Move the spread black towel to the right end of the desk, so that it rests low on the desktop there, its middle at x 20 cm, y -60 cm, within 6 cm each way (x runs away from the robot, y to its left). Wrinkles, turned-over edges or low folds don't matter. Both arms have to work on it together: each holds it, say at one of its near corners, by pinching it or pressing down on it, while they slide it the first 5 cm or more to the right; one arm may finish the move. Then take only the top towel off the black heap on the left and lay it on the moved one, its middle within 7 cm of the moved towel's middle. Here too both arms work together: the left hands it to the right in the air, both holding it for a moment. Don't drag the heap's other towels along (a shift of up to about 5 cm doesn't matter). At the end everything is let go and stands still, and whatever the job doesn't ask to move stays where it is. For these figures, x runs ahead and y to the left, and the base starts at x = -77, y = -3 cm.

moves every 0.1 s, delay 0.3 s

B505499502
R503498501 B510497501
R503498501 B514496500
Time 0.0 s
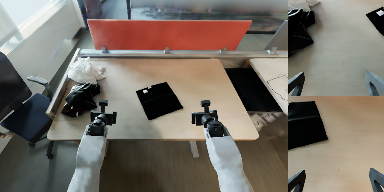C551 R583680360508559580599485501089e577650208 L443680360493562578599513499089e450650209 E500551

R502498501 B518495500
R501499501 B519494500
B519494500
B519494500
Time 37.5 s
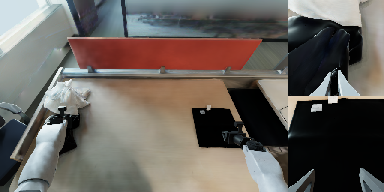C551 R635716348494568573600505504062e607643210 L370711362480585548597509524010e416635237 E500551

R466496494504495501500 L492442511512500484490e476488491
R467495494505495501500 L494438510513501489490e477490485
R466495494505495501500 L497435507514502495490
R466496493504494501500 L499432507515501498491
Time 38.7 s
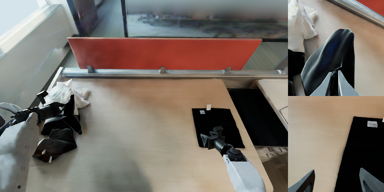C551 R595709343474552581596507526062e598645196 L395666366525562575590457506010e409636220 E500551

R467494495504495501500 L559486518505504503491
R468494495505495501500 L552483521506502504491
R468494495505495501500 L558484522506503503491
R467495494504495501500 L567488520505504502491e516504517
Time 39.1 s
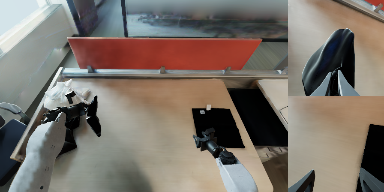C551 R581706341467546583594506534062e595646193 L424671368530563571590457500010e417640221 E500551

R467495494504495501500 L564488520505503502491e514502518
R467494495504495501500 L559485521506503502491
R467494495504495501500 L553483524507502503491
R467494495505495501500 L558485523506502503491
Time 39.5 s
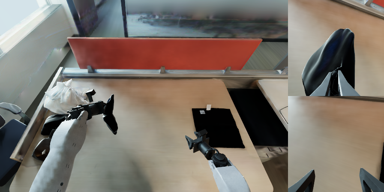C551 R568704339461540583591505541062e592646191 L453675371535563569590458493010e426643226 E500551

R467494495505495501500 L564488520505503501491
R468495495504495501500 L564488520505503501491e523500525
R469494495504495501500 L560487522505503502491e522498527
R471494496504495501500 L558485524506503502491
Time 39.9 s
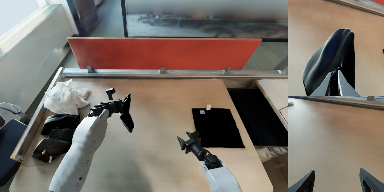C551 R555701337454533583588504547062e589646190 L477675376538562569590459487010e435644232 E500551

R476495497504496500500 L554484526506501501491
R480496498503497500500 L558485524506502501491
R487497499 L547485519505502501491
R491498499501499500500 L530484518505501501491
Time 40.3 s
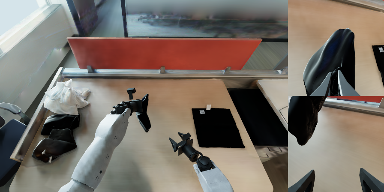C551 R543699335448528581584502554062e586647190 L501678380541562567590461481010e446644239 E500551

R496498501 L508483517505499501491
R499499501 L494483516505497502491
L489485514504497502491
L491486512504498502491
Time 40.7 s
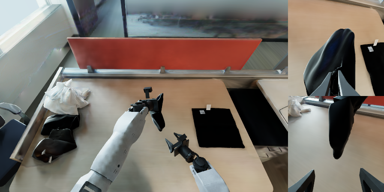C551 R539699334446527580583502555062e585647189 L521678381545561565588460476010e455644245 E500551

L492486512504498502491
L492485512504498502491
L494486510504498501491
L496491506
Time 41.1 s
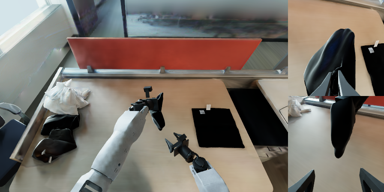C551 R539699334447527580583502555062e585647190 L519678382544561565589461477010e455644245 E500551

L497498502
Le495499502
hold
L499499501
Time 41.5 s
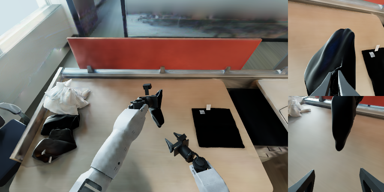C551 R539699334447527580583501555062e585647190 L518675385543559568590462477010e455643246 E500551

hold
hold
hold
hold
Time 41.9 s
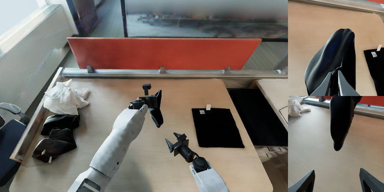C551 R539699334447527580583501555062e585647190 L517675385542560569590464477010e454643247 E500551

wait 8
R499498506500500500527
R497496512500500500527
R491495525501500500515
R486496534
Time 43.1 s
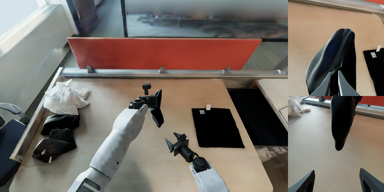C551 R539699334447527580583501555068e585647190 L517675385542559569590463477010e454643247 E500551

R482501537
R480504536
R481507533
R481508530
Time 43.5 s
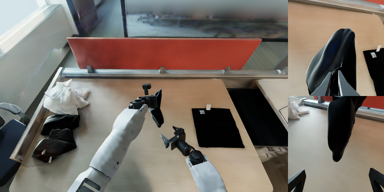C551 R534697346446526580583501555089e581649200 L517675385542559569590463477010e454643247 E500551

R486506522
R491503516
R497501508
R500503502
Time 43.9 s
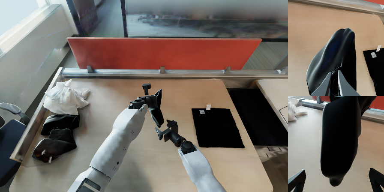C551 R526701357447526580583501555089e576650211 L517675385542559569590463477010e454643247 E500551

R501503498
R500503498
R500502499
R500502499
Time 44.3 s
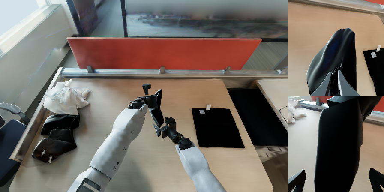C551 R525700360447525581583501555089e574650215 L517675385542559569590463477010e454643247 E500551

hold
hold
R501500500500500500460
R501500500500500500460
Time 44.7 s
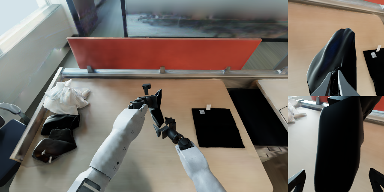C551 R525700359447526581583501555089e574650215 L517675385542559569590463477010e454643247 E500551

R500500500500500500460
R500500500500500500460
R500500500500500500462
R500500500500499500474
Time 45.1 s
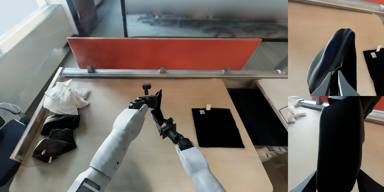C551 R525701359447526581583501555038e574650215 L517675385542559569590463477010e454643247 E500551

R499499499500499500475
R499499499499499500475
hold
hold
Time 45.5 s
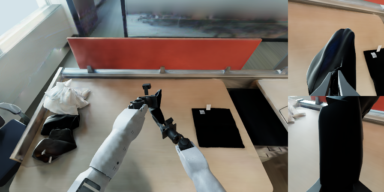C551 R525701359447526581584501555025e574650215 L517675385541560569590463477010e454643247 E500551

hold
hold
L500500500500501500540
L500500500500501500540
R501500501 L499500500500500500532
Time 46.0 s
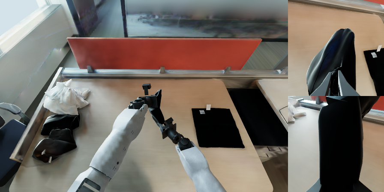C551 R525701359447526581584501555025e574650215 L517675385541560569590463478010e454643247 E500551

R504499503 L498502500500499500512
R502499502 L499502499
R501499501 L499502499
hold
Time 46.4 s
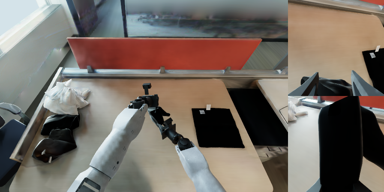C551 R524701358446527579583501556025e574650215 L518674385542559569590463477048e454643247 E500551

hold
hold
hold
L498497496
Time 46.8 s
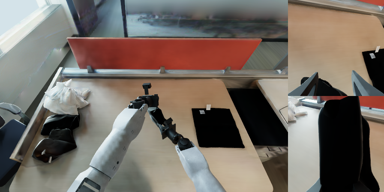C551 R525701359446527580583501556025e574650215 L518674385542559569590463477048e454643247 E500551

L495492492
R511499499501501497490 L490483484
R521498499501501493490 L485478477
R542498495500501486490 L473480470
R560498494499502480490 L464485465e459502471
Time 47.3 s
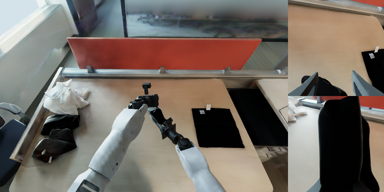C551 R525700359447527580583500555025e576650214 L516670383542558569590463477048e451644243 E500551

R571496493500503477490 L455493463e450499468
R573496493500503477490 L449497464
R569496493500502477490 L460500473
R569496494500502477490 L477502480
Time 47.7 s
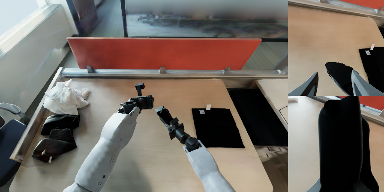C551 R545699357457538582582480553025e587648210 L505662371543557569589461476048e441645234 E500551

R570500497501502477490 L493502489e478494497
R571503500501502477490 L503498495e481493504
R570509503500503477490 L500497501
R570512507500503477490 L493495506
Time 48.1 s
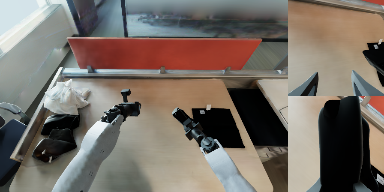C551 R571698356473548583573454551025e603644207 L492663362542559569590462478048e429644226 E500551

R569515509499503477490 L498496503
R569512512500503476490 L500498501e488494507
R568511513501503477490 Le485493507
R568512512501503477490 L497498502
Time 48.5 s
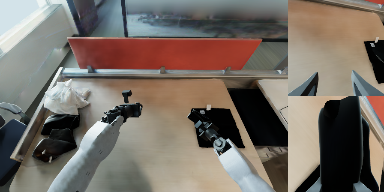C551 R599704357492554584556433548025e614640209 L492662362542559569590462477048e425642226 E500551

R567515511500503476490 L496497504
R566518511500503476490 L502501499
R545523509500502485490 L503503497e488494505
R526528506500502494490 L501502499e487493507
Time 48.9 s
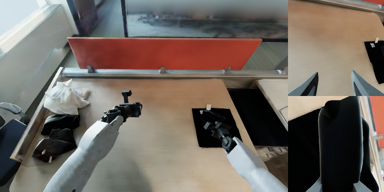C551 R621708361510552585535419546025e620637215 L492662363542559569590463477048e422641227 E500551

R508531504 L496498502
R498534502 L496497504
R494527502
R497518503 L503503497
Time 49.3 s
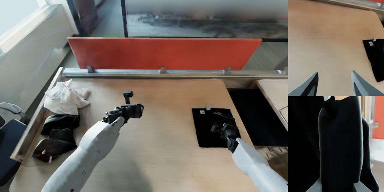C551 R640720363523549584520413545025e619637224 L493662362542559569590462477048e420640229 E500551

R499510501 L501501498e491495504
R500507498 Le492495504
R499504498 L498499501
R499505497
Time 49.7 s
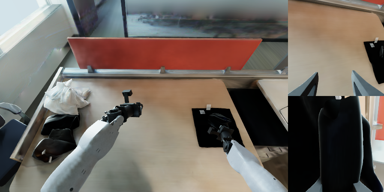C551 R637726365522547585521412543025e614638229 L493662362542559569590463477048e419639229 E500551

R500505497 L502501499
R499504497
R499503498
R500502498
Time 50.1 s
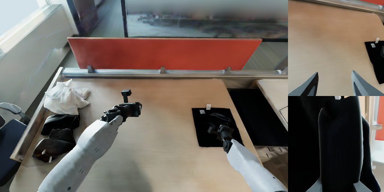C551 R637727365522548585521412544025e614638230 L492662362542559569590463477048e417638230 E500551

R500502498
R500502498
R500502499
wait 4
R500500499500500500540
R500500500500500500540
R500499500501500500534
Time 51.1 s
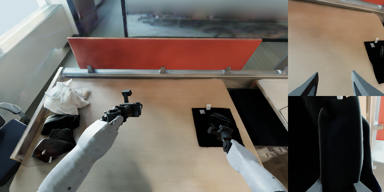C551 R637727365522548585521413544025e614638230 L492662362542559569590463477048e417638230 E500551

R501494504502500500513
R501493505
R501495503
R501497502
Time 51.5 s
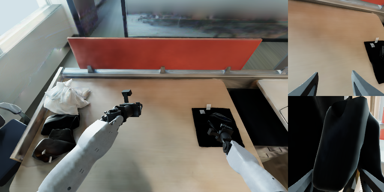C551 R637729363522550584521414546064e614638230 L492662362542559569590463477048e417638230 E500551

R501498501
hold
hold
R498499494
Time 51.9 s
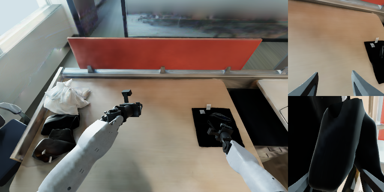C551 R637729364522549584521413545064e614638230 L492662362542559569590463477048e417638230 E500551

R497498488
R494498474
R495499462
R494498454
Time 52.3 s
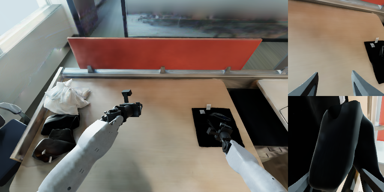C551 R634727363520548585521413544064e615638226 L492662362542559569590463477048e417638230 E500551

R493496454
R493485456
R496484469
R496479470
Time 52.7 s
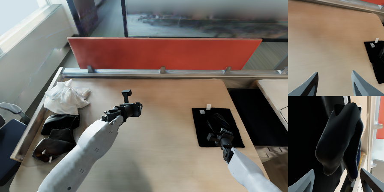C551 R631725349521549585521413545064e619637213 L492662362542559569590463477048e417638230 E500551

R498484476
R497483481
R499488479
R498491487
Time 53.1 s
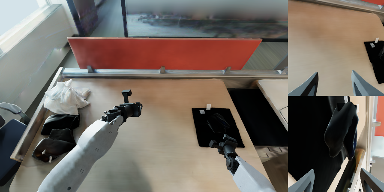C551 R629718339521549585521413545064e624634200 L492662362542559569590463477048e417638230 E500551

R501498493
R503502497
R502501500
hold
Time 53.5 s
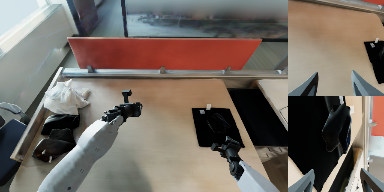C551 R628713332521549585521413545064e628631194 L492662362542559569590463477048e417638230 E500551

hold
hold
hold
hold
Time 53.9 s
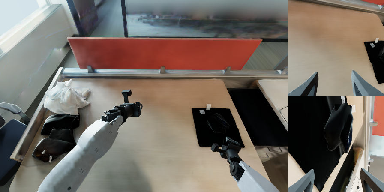C551 R628713332521549585521413545064e628631193 L492662362542559569590463477048e417638230 E500551

hold
hold
hold
hold
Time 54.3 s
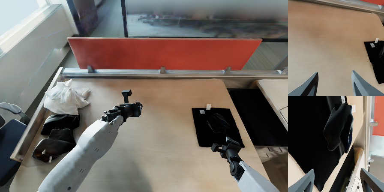C551 R628713332521549584521413545064e628631194 L492662362542559569590463477048e417638230 E500551

hold
hold
hold
hold
